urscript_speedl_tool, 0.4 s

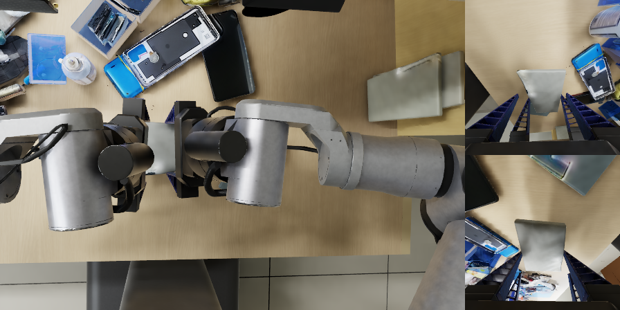R 18 788 -15, -28 96 1, 3 2 -100, 87. L -28 760 -21, 17 99 3, 7 -4 100, 102. Camera 859, 16 99 -3, 99 -16 0

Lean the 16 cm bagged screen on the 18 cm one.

speedl(in_tool([0.175, -0.053, -0.097, -0.06, 0.74, -0.06]), a=5) # right
rq_move(108) # right
speedl(in_tool([0.178, -0.003, -0.099, 0.13, -0.04, 0.86]), a=5) # left
rq_move(0) # left
